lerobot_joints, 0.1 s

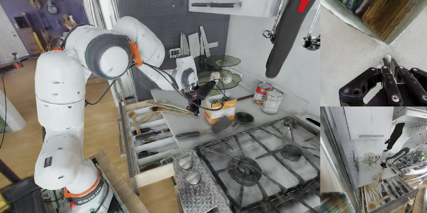R joints -22 21 22 -115 -26 142 -83, 636 -30 20, 14 -15 -98, -98 -18 -11, 11. Camera 44 -478 590, 49 66 -57, 75 -65 -10
{"j1.pos": -22.2, "j2.pos": 21.1, "j3.pos": 22.4, "j4.pos": -115.4, "j5.pos": -26.1, "j6.pos": 141.6, "j7.pos": -82.6, "grip.pos": 12}

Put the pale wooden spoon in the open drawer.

{"j1.pos": -23.3, "j2.pos": 16.7, "j3.pos": 24.1, "j4.pos": -116.3, "j5.pos": -22.6, "j6.pos": 138.2, "j7.pos": -85.1, "grip.pos": 0}
